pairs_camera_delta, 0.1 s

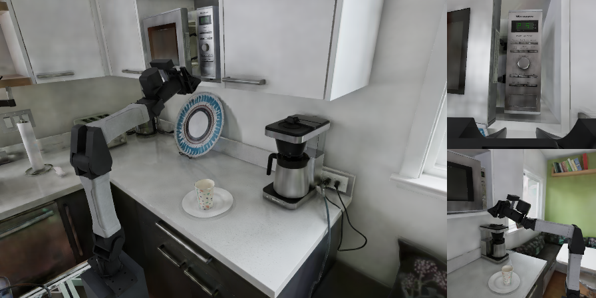R -116 -267 998, 54 -66 52, 79 20 -58, 46. Camera 657, -3 -92 -38

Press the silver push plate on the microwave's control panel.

position x=-41 y=+7 z=-54 rotation rx=+3.1 ry=+1.4 rz=-1.1 grip=+27
